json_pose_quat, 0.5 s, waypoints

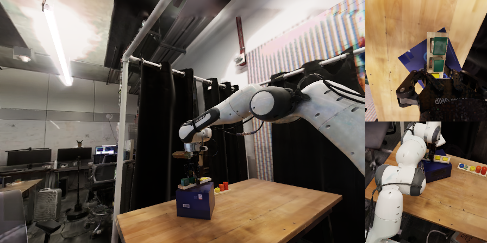R 706 116 145, -1 0 -100, 97 26 -1, 53. Camera -59 514 366, 90 -41 14, -41 -91 -5
{"arm": {"position": [0.706, 0.116, 0.145], "rotation": [0.004, -0.607, -0.794, 0.001], "gripper": 0.053}}

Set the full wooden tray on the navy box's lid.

{"arm": {"position": [0.706, 0.116, 0.140], "rotation": [0.003, -0.607, -0.794, 0.000], "gripper": 0.014}}
